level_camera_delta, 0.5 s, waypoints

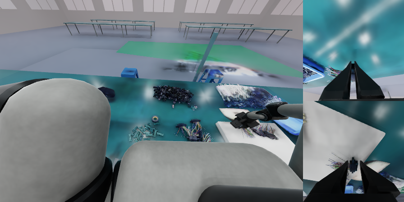R 637 556 293, 15 99 4, -31 1 95, 32. L -506 578 286, -18 98 -9, 78 8 -62, 7. Base. Camera 650, 1 73 69, 100 -1 0

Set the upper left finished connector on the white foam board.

R443462494496464495505 L571477499495563497493 B500500500
